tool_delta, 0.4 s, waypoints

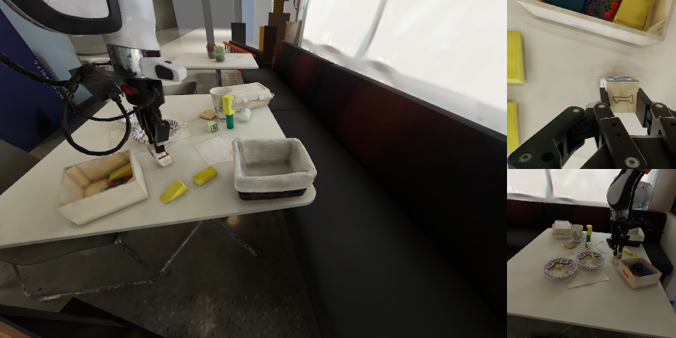R -254 266 359, -13 98 -13, -75 -1 66, 30. Camera 329, 2 69 72, 100 -3 0

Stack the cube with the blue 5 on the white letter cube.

R493500500501500501470
